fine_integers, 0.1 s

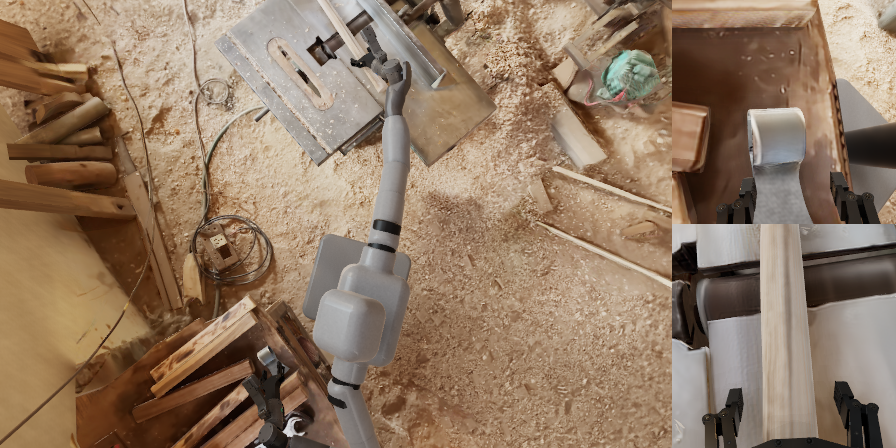R 229 -915 23, 54 -48 -69, -66 -75 1, 71. L 236 310 90, 30 -49 -82, -65 -74 21, 58. Camera 131 -154 1514, 1 -6 -100, -97 -26 0
22870,-91523,2324,24866,-9333,10583,7113,23588,30984,9042,25324,-8645,6457,5779

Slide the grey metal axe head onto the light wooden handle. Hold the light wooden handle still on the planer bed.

22807,-91498,2294,24879,-9391,10585,7240,23581,30960,9062,25320,-8650,6454,5768
